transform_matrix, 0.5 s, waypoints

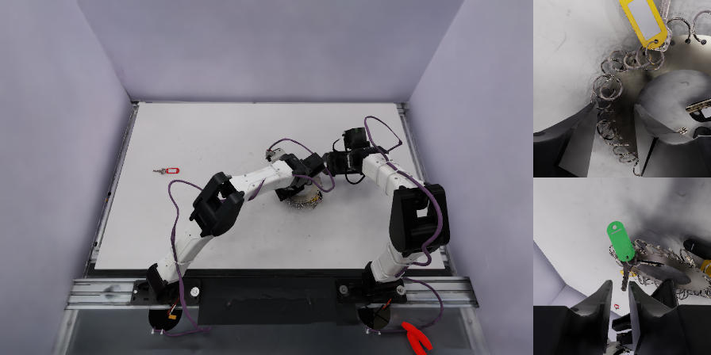R 391 -185 99, 46 22 -86, -88 -5 -48, 20. L 332 -62 22, 44 19 -88, 49 -87 6, 40. Camera -163 4 964, 51 0 -86, -1 -100 0
right matrix: 0.147 -0.876 0.460 0.391 -0.975 -0.049 0.217 -0.185 -0.167 -0.480 -0.861 0.099; gripper: 0.020
left matrix: 0.748 0.494 0.443 0.332 0.460 -0.868 0.190 -0.062 0.478 0.062 -0.876 0.022; gripper: 0.040

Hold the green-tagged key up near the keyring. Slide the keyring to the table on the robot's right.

right matrix: 0.150 -0.866 0.478 0.391 -0.974 -0.046 0.222 -0.186 -0.170 -0.498 -0.850 0.114
left gripper: 0.000
